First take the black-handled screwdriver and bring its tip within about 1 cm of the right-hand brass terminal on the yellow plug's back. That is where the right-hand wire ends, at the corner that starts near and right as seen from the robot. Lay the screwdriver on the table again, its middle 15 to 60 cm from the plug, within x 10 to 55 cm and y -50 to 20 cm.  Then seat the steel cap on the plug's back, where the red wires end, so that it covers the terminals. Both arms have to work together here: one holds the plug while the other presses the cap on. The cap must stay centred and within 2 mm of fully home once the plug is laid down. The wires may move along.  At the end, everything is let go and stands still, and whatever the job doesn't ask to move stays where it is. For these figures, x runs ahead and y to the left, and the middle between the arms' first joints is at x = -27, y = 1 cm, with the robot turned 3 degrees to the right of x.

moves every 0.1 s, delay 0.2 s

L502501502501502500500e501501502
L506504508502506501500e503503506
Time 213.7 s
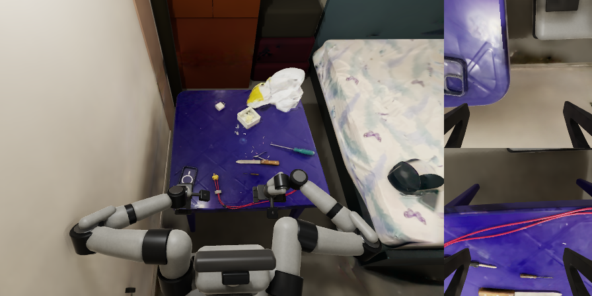C558 R555771350501600501400501499089e617709292 L465772345500600499501499400089e412684292

L513508517505512501500e506506513
L521511522507519502500e510509519
L528513526510525504500e513510523
L534514527511530506500e518510528
L538516525511533508500e522509530
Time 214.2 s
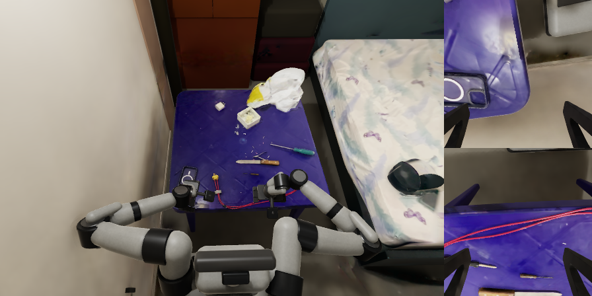C558 R555771350501600501400501499089e617709292 L471775352498600508481508402089e415687297

L540516523511536510500e525508530
L540515519511538512500e528506530
L538515514511538514500e529504527
L533514512511536515500e530502525
L528512510510533515500e528500521
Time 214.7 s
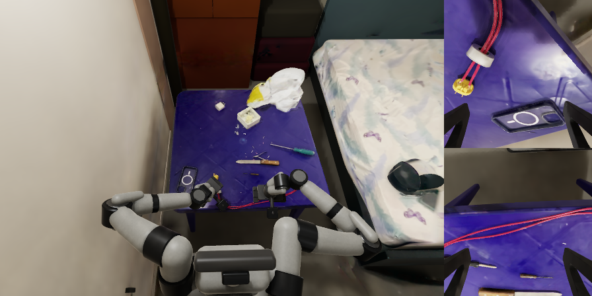C558 R555771350501600501400501499089e617709292 L490784363493595530426516434089e425691311

L521509508508527514500e524499516
L514506507507520511500e519498512
L507503505504512507500e511498507
L501501503502505504500e504499502
L498499503
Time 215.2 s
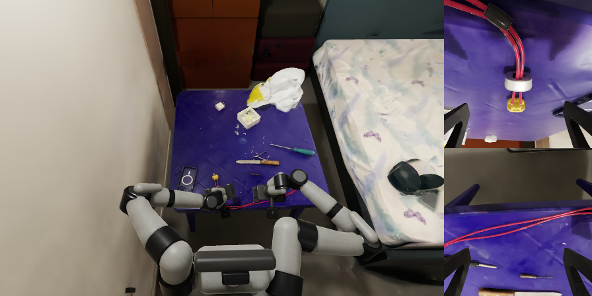C558 R555771350501600501400501499089e617709292 L502790367492588546403503478089e437692320

L496500503
L496500502
L496500502
L497500501
L498500501
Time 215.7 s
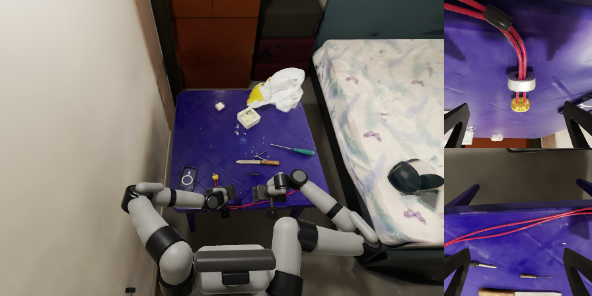C558 R555771350501600501400501499089e617709292 L503790367492588548402501480089e438692321

L498500501
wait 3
R500500501500501500500e500501500
R500501505500505502500e500502500
R499503511499511503500e499504501
R500505516498517505500e498506501
R499506520498521507500e498509501
R500506525498525508500e497510501
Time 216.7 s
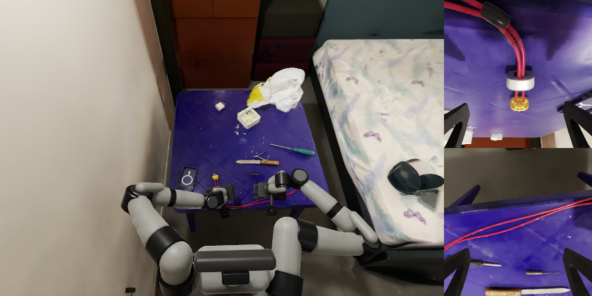C558 R556772353499600501400499509089e617709292 L502790368491587548402501480089e438692321

R503508528497529509500e497512502
R506510530496532509500e496513502
R511512531496534509500e496513502
R515514532496535509500e495514502
R519517530496535508500e495514501
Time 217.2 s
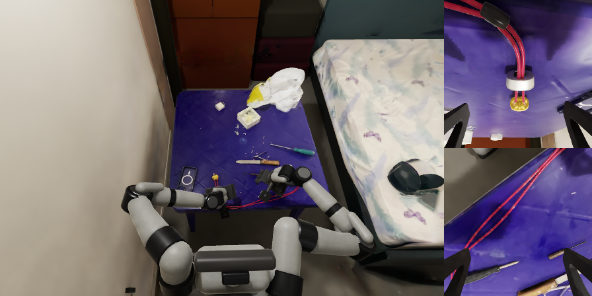C558 R559775367487599500417489555089e615714293 L502790368491587548402501480089e438692321

R523519528496536507500e495514501
R525520524495535507500e494514501
R528521519495534506500e494514501
R528522514494533505500e494513501
R527523510494530504500e494512501
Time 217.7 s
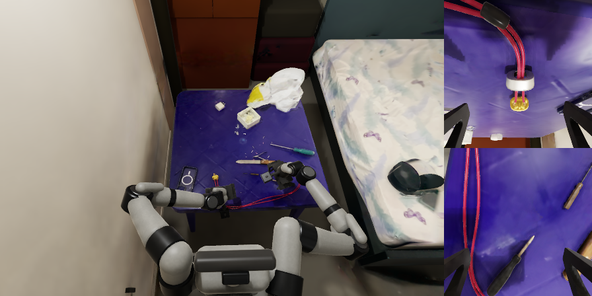C558 R570784381477597504467489594089e613720294 L502790368491587548402501480089e438692321

R525522506495526503500e495511502
R521519502495523502500e496509501
R517516500495519502500e496507501
R512512500497514502500e497506501
R506508500499508501500e498504500
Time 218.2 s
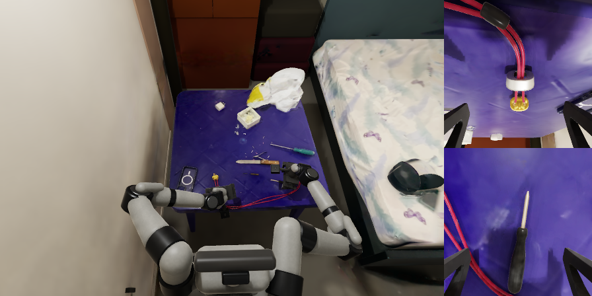C558 R583793385476597506511497599089e611725294 L502790368491587548402501480089e438692321

R502504500500504501500e499502500
R500502500
hold
R501502500
hold
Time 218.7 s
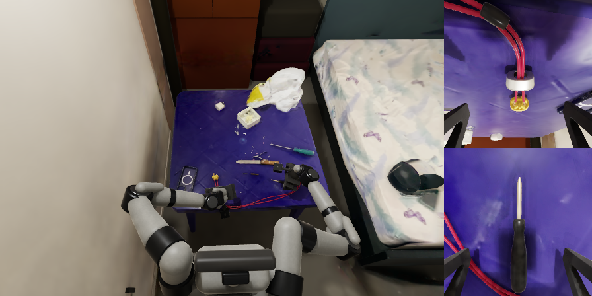C558 R586796385475597506523500597089e610726294 L502790368491587548402501480089e438692321

hold
hold
hold
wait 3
R500502500500500500460
R501504500500500500460
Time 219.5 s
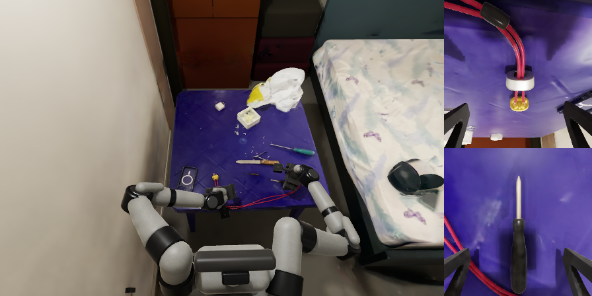C558 R586796385475597506524500597089e610726294 L502790368491587548402501480089e438692321

R501506500500500500467
R501506499500499499487
R500505500
R501505501
R501506500
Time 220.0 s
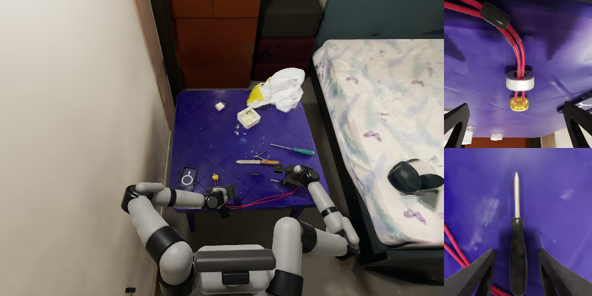C558 R587798385475597507526500597041e610727294 L502790368491587548402501480089e438692321

R500504500
R501505500
R501506500
R501506500
R500505500
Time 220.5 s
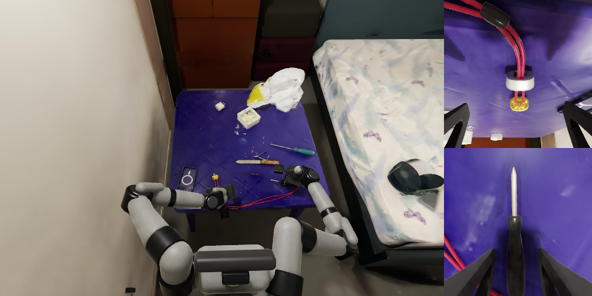C558 R588800385475597507526500597041e609728294 L502790368491587548402501480089e438692321

R500504500
R499503500
hold
hold
hold
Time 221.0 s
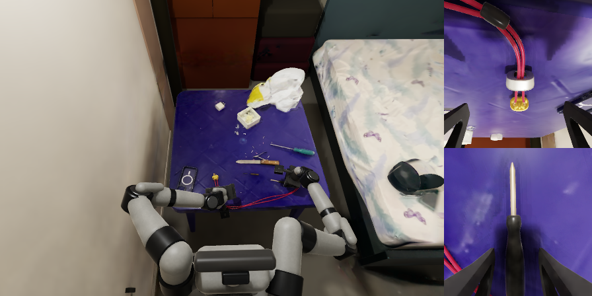C558 R588802385475597507526500597041e608729295 L502790368491587548402501480089e438692321

hold
hold
hold
hold
R500499500500500500460
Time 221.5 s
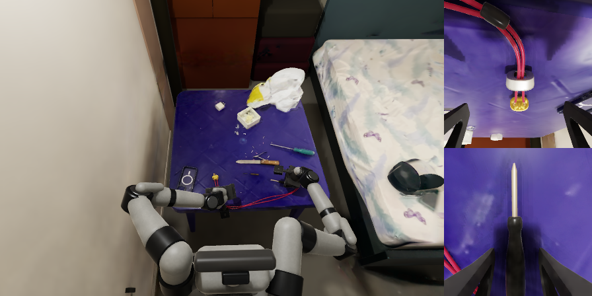C558 R588802385475597507525500597041e608729295 L502790368491587548402501480089e438692321

R500499500500500500460
R501499500500500500472
R500500500500500500484
R500499500500500500484
R500499500500500500484
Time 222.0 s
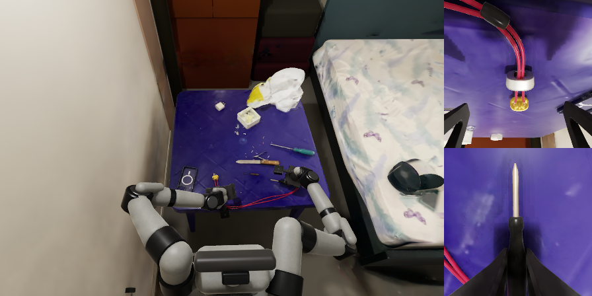C558 R588802385475597507525500597017e609728295 L502790368491587548402501480089e438692321

R500493500
R500488500
R499484499
R501483499
R501483498
R500484498
R499485499
R500491499
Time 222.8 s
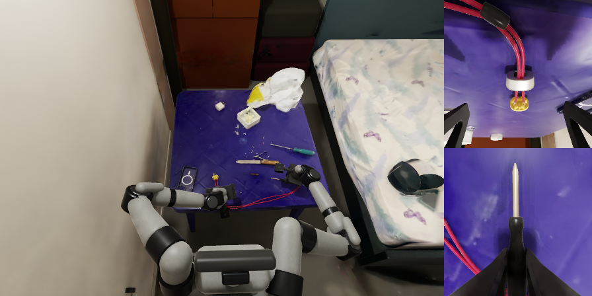C558 R588796385476597507524499597017e610726294 L502790368491587548402501480089e438692321

R500495499
R500497499
R499497499
R499497499
R499497499
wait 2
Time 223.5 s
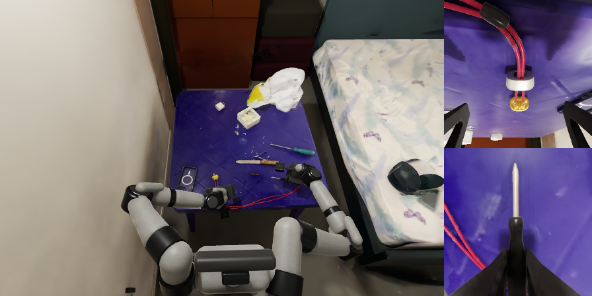C558 R588793385475597507524500597017e611724294 L502790368491587548402501480089e438692321

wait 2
R497500502500500501490e499500502
R488501505499501503490e497501506
R475502510499502505490e493502513
R460504513499502508490e489503518
R448502518500501509490e486501524
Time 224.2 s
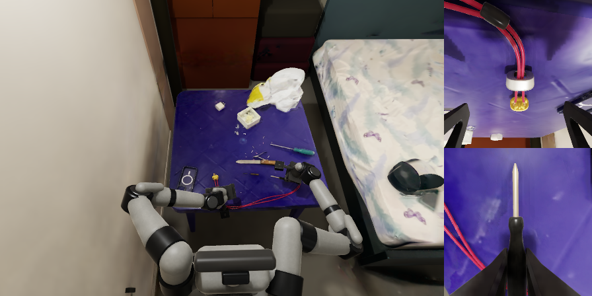C558 R585792386474596506525501597017e610723296 L502790368491587548402501480089e438692321

R440498521500500508490e482498530
R430494521500499507490e478494535
R424491518499497505490e474490538
R423490513499495502490e471485539
R427488509499494498490e468480539
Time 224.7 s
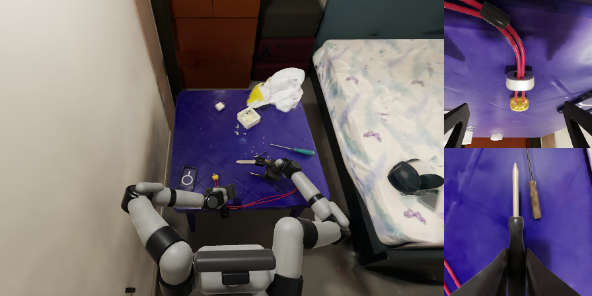C558 R556794390461592500524510596017e602722308 L502790368491587548402501480089e438692321

R434488504500493494490e466475537
R444489501501492491490e464471534
R456490499503492488490e464469530
R470491500504492485490e464468525
R482491502505493483490e466470520
